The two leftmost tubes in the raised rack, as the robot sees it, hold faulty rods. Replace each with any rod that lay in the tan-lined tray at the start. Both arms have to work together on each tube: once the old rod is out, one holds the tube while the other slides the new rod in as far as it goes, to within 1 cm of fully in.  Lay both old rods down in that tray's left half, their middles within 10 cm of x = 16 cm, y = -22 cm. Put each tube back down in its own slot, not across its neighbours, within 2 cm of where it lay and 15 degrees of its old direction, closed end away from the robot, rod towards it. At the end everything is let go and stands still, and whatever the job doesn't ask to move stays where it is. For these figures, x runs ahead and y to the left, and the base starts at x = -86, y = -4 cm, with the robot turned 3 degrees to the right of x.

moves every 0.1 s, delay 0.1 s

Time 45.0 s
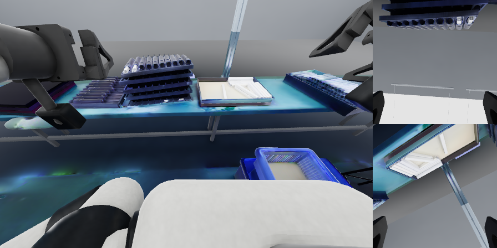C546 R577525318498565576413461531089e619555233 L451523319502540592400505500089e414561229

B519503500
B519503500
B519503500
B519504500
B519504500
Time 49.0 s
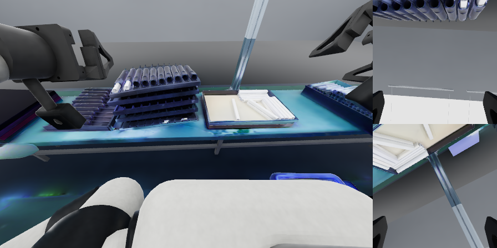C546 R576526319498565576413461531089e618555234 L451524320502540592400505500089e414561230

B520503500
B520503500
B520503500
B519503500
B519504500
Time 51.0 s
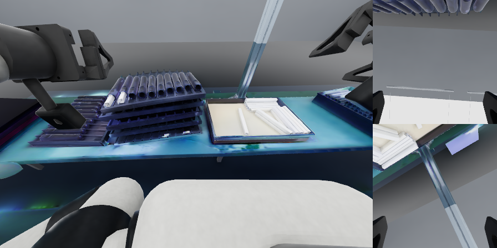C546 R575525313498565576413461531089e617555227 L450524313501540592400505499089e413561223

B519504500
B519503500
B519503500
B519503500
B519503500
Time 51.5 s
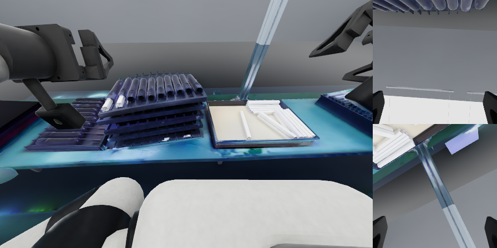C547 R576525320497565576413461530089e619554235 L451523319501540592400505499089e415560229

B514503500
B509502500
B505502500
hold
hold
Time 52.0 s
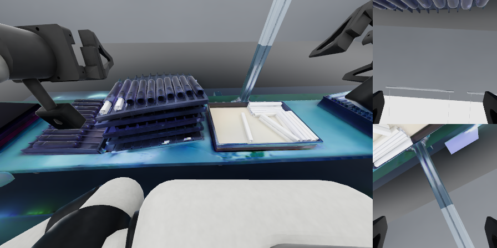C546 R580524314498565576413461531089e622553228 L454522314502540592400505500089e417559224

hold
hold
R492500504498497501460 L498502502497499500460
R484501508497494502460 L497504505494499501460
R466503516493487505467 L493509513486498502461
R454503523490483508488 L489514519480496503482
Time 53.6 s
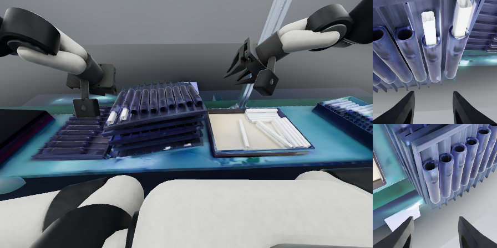C547 R532548340447577536417444497040e616531266 L438557338487585550401492488034e407548252

R478496511495491504500 L493499507487497503500e498454511
R467502517492488503500 L492497511484496505500e500443520
R454501521489482507500e461446556 L490497518480495505500e503431534
R450504525489481505500e447452563 L486502520478495506500e509431539
R454506520492482503500 L488493520485496506500
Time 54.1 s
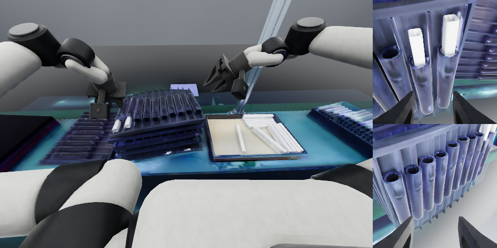C546 R515556347432573512426433488040e606521279 L433571341480596520403483484034e406535258

R466502513495487503500 L496499513490499503500
R479506508496493502500 L497506506492500502500
R492506502497496500500e488494511 L500504502496500499500e505484508
R499501504e495492505 Le501489503
R500498501 L500496501
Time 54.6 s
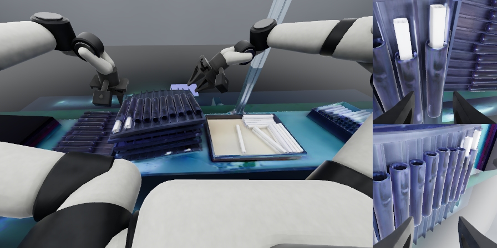C546 R506560351428570495432429483040e591518294 L432574345476597506404477484034e413522268

R499495500 L502495501
R500496500 L501497501
R500497500 L501497501
R500497500 L501497501
R500498500 L501497500
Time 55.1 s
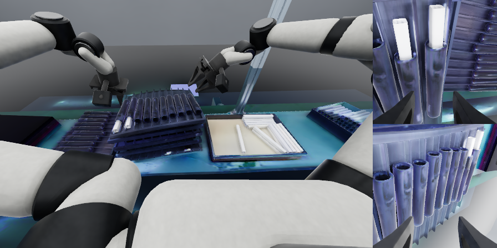C546 R506560351429570495431429482040e591517294 L432574345476597506404477484034e414521268

R499498501 L500498500
hold
hold
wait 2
L499503501
L498506502
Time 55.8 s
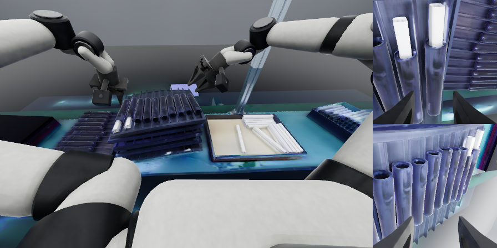C546 R506560351429570495431429482040e591517294 L432573345476597507404477484034e414521268

L495513505499500500500e504493506
L492522506497500500500e506494510
L490525507497500501500
L491527509
L491527506497500500500
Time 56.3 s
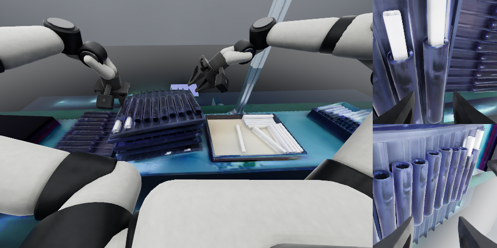C546 R506560351429570495431429482040e590517294 L430580349476597507404477486034e415520271

L492524504497500500500
L496514504
L498509502
L498504501
L498502501
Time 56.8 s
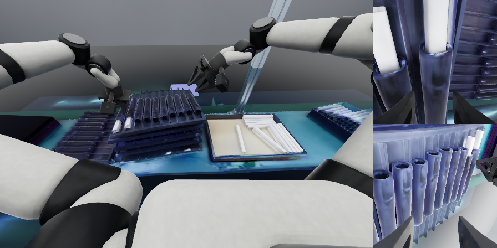C546 R506560351429570495431429482040e590517294 L428589351476597504404477487034e416524275

hold
hold
hold
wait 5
L499501500
L498503499
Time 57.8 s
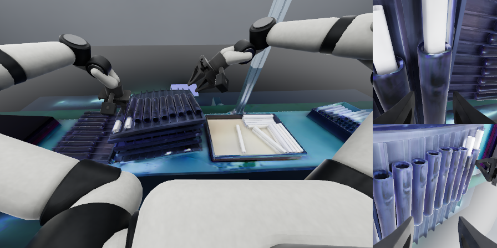C546 R506560351429570495431429482040e590517294 L427589351476597504404476486034e416525275

L497508499
L496512498
L496513498
L496511498
L497508499
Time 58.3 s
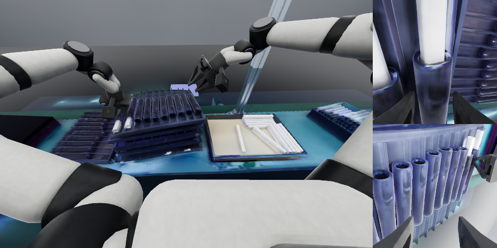C546 R506560351429570495431429482040e590517294 L426594351475597504404476487034e416527275

L497506499
L498507499e500498500
L499509499e500497500
L499506499
L501499501
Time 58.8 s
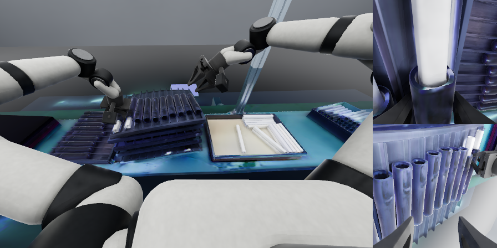C546 R506560351429570495431429482040e590517294 L425599350476597503404476488034e415529275

hold
hold
hold
hold
hold
hold
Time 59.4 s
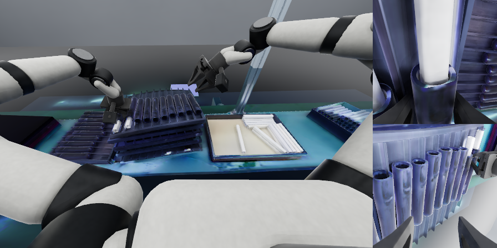C546 R506560351429570495431429482040e590517294 L425598350476597504404476487034e415529275

hold
L500499500500499500483
L500499500500499500483
L501500500500500499488
L501500500500500499488
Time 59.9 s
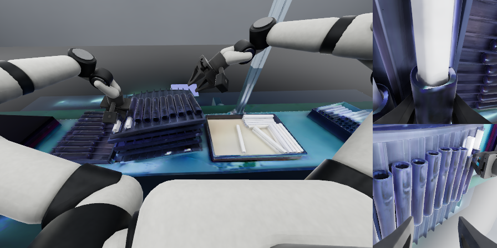C546 R506560351429570495431429482040e590517294 L425598350475597504404476487029e416528275

L501499500500500500488
L501495500
L501491500
L505477501
L508463504
L514457508502501498490
L521460509502500496490
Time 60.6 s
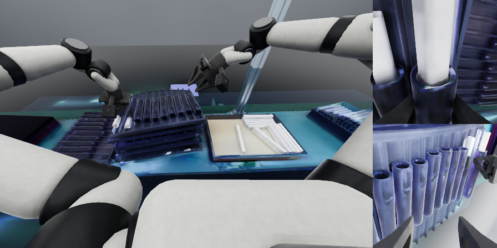C546 R506560351429570495431429482040e590517294 L428590351479598504403480485029e416524275

L535470512504499488490
L547478514506498482490
L556485515507497477490
L558488515507497476490
L560493512506497475490
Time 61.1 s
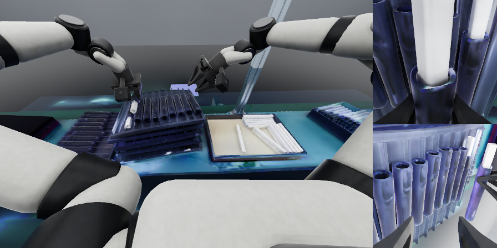C546 R506560351429570495431429482040e590517294 L451576357508599513402510482029e419519276

L559493512506496474490
L559492512507497474490
L559491512507497474490
L553493510505498477490
L546495509504498481490
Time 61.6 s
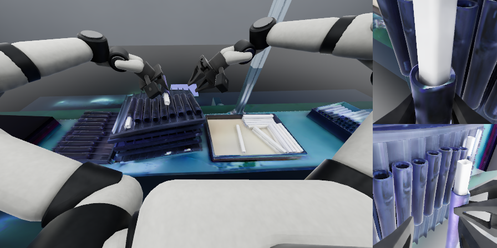C546 R506560351429570495431429482040e590517294 L482571364551582527419556481029e418525276

L533498506503499487490
L522499502502500492490
L509500502500500497490e503492503
L504499500e503490502
L502498500
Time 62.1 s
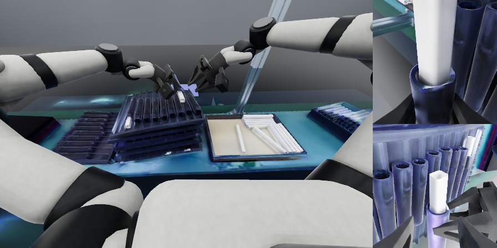C546 R506560351429570495431429482040e590517294 L494571366564571530431570481029e419528279

L503495499
L502496500
L502497500
L502497500
L501497500
L500498500
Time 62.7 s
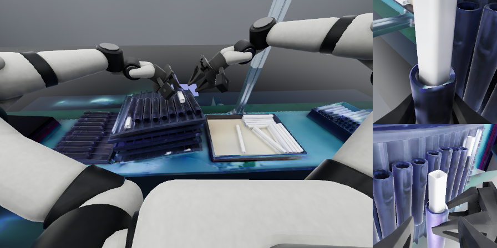C546 R506560351429570495431429482040e590517294 L494570366564571530431570481029e419527279

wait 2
R497502499
R494505498
R486513497
R480520496
R479524494
R481521495498500500500
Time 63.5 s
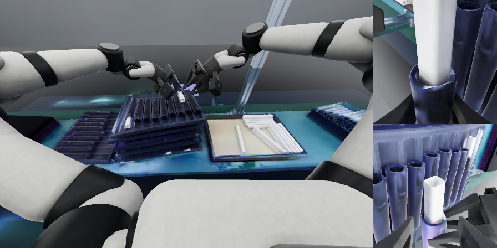C546 R501564351429570496431430481040e589519295 L494570366564571530431570481029e419527279

R486514497
R490511497e494496503
R495505498e496494501
R499504499
hold
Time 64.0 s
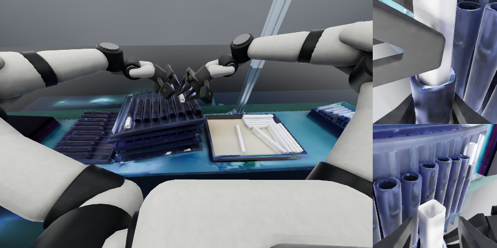C546 R495569349428570494432429482040e586520297 L494570366564571530431570481029e419527279

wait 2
R501502501500501500488
R502502501500501500488
R502502500500500500475
R501501500500500500481
R501500500500500501487
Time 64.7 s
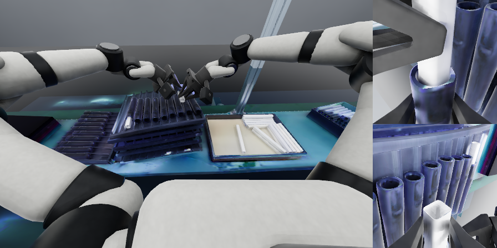C546 R495570350429570495432429482022e586519297 L494570366564571530431570481029e419527279

R501499500500500501488
R500498500500500501488
R502499496
R503499491
R507500479
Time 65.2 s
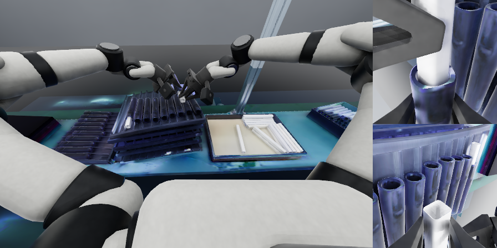C546 R496570349428570495432429482022e588519296 L494570366564571530431570481029e419527279

R509499469e523492482
R512499458e529491475
R513497453
R516498450
R516498450 L499498502
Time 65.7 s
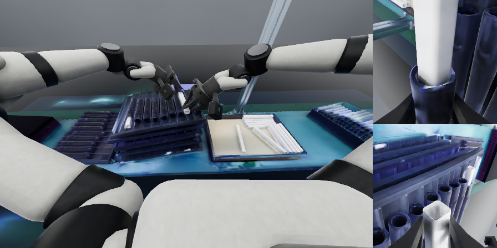C546 R500571330428569495433428482022e600519286 L495571365564572528430569482029e419527279

R518497455 L499498502
R522496460 L500499501
R536500480502502495490
R549504496503503491490
R556507510505504486490e519530470
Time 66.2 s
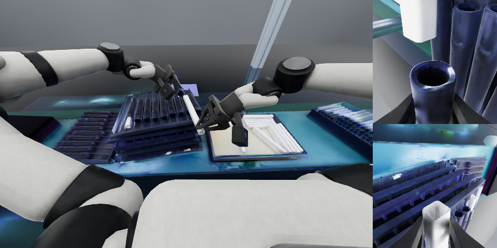C546 R513572311432573495429432482022e615526268 L494570366564571529430569482029e420526279

R557512513506504482490e513527476
R556516517505505482490
R555518517504505483490
R548525519504504483490
R541530521504504484490
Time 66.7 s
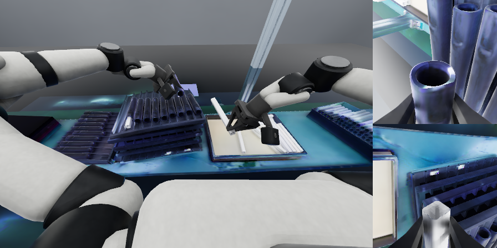C546 R540581317457590506411458483022e621537259 L494570366564571529430569482029e420526279

R532540520502504486490
R526549520501503487490
R520553521500503488490
R517554522500503489490
R517555521500503489490
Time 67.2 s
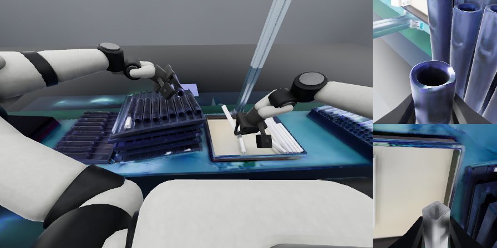C546 R555603329481597513402482488022e619539264 L494570366564571529430569482029e420526279

R517555521500503490490e487493530
R515553519500502491490e484491532
R513547519501501490490
R506537515502501494490
R503535505
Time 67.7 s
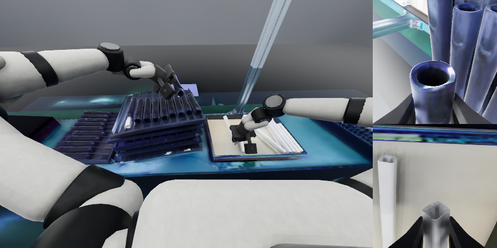C546 R563629339498599514400499493022e613538277 L494570366564571529430569481029e420526279

R500528499e489496517
R501519501e488488518
R499506504
R495500505
R499500502e494491507
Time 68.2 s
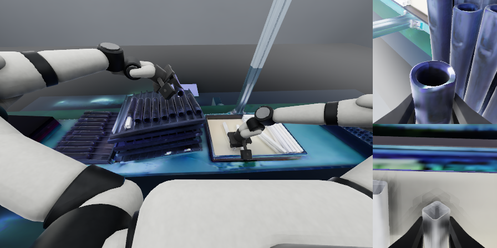C546 R564641339499599512400499494022e609538283 L494570366564571529430569482029e420526279

Re495491506
R500498501
R499498501
R498498501
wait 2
R500499501500500499514
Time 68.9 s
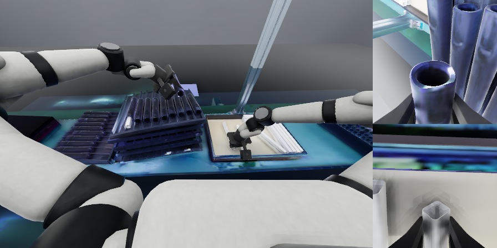C546 R564642339499599513400499494022e608536284 L494570366564571529430569482029e420526279

R500499501500500499514
R501499501500500500510
hold
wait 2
R500492499
R500484499
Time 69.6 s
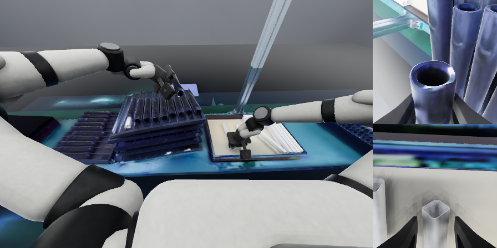C546 R564641340499599513400500493033e608535284 L494570366564571529430569482029e420526279

R504469498500502500500e502472494
R508459494500503499500e506467487
R521457489501508499500
R532461482501512500500
R528474482500511501500
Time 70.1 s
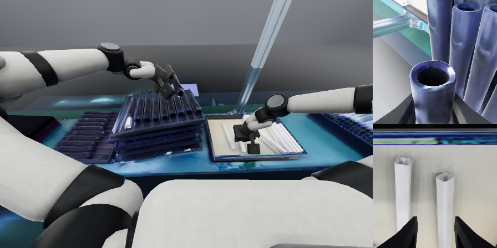C546 R569625336501599514400500501033e612526277 L494570366564571529430569481029e420526279

R515481489501507501500
R508488496502503500500e512515479
R502493501e507512489
hold
R500501497
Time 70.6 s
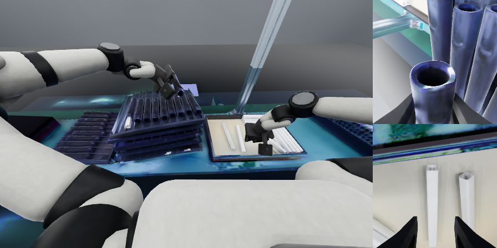C546 R576619332500599515401498512033e620530263 L494570366564571529430569482029e420526279

R501502497
R501501497
R500501498
hold
hold
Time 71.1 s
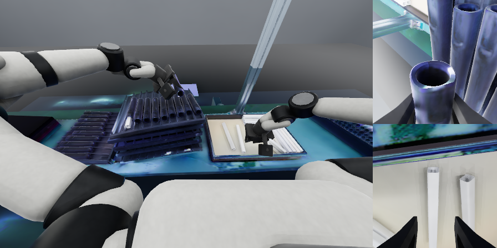C546 R576619331500599514401499511033e620530264 L494570366564571529430569482029e420526279

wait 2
R501503501
R501507502
R502518504
R502525508
R503531508500502500500
R502534506e492510518
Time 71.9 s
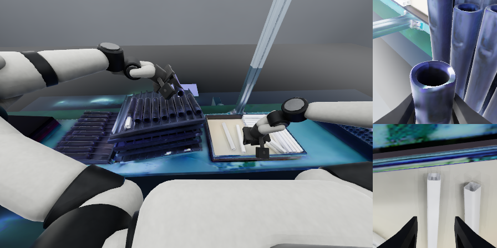C546 R576626332501599514400500510033e619531267 L494570366564571529430569482029e420526279

R502529505e492509516
R502525504
R501517504
R501513503
R500509503e492493513
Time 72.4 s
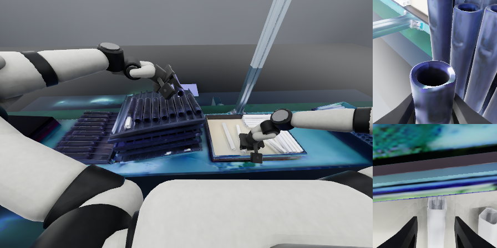C546 R577639334502599513401500511033e616535274 L494570366564571529430569482029e420526279

R500506504e491489514
R501501503
R500497504
R500496505
R500497505
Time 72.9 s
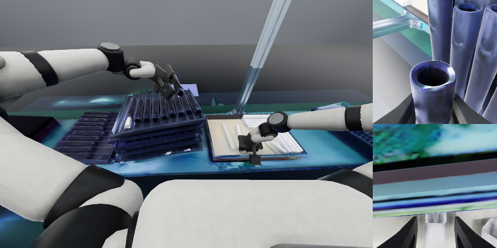C546 R577643334502599513401500510033e614534277 L495570366564571529430569482029e420526279

R500497504
R500498504
R501498503
hold
hold
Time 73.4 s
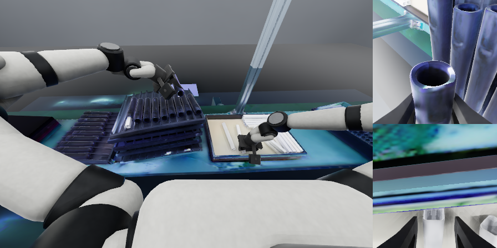C546 R576642334501599514401500510033e613533277 L495570366564571529430569482029e420526279

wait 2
R502499501500501500493
R503499501500501500493
R502499500500500500478
R500499500500500500482e497494504
R500499499499500500492e497494504
R499499499500500500492
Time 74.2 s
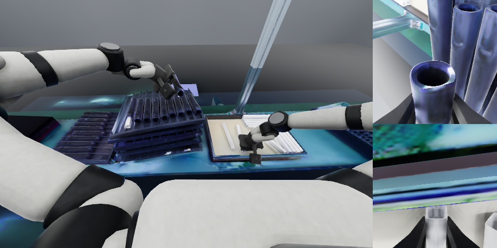C546 R577642335501599514401499512017e613533278 L495570366564571529430569482029e420526279

R498499498500500500492
R500495498
R499489498
R499476500
R499466499500499500490e504480488
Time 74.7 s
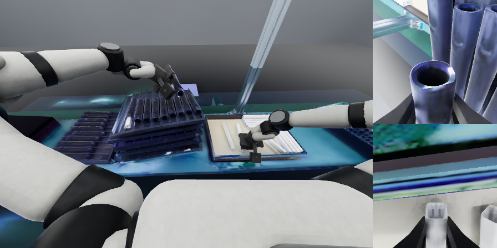C546 R577639335501599515401499512017e614530276 L495570366564571529430569482029e420526279

R491457496504498503490
R484452493507497505490
R473449489510495508490
R467444490514494510490e519504450
R461439491516493511490e505485455
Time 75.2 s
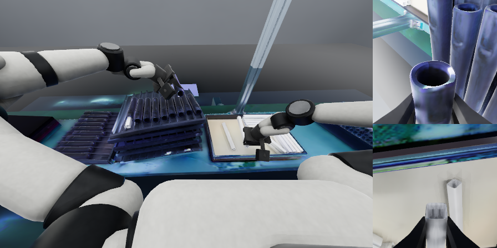C546 R572622330494598520401492509017e619524264 L495570366564571529430569482029e420526279

R453430491519492512490e492465458
R438419486521488515490e483453455
R426413479523485517490e478451449
R419417477523482520490e479460453
R415425474522480522490e481470460
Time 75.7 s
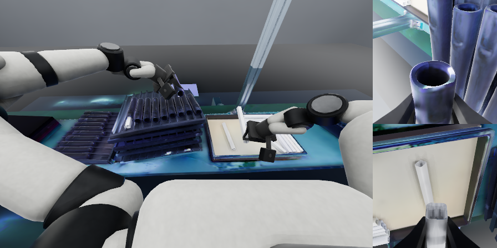C546 R562603325479592534403477502017e619516250 L495570366564571529431569482029e420526279

R412443476519476524490e489487482
R415462482515475524490e496503506
R429484490509478521490
R440499496505480519490
R447505493501483516490
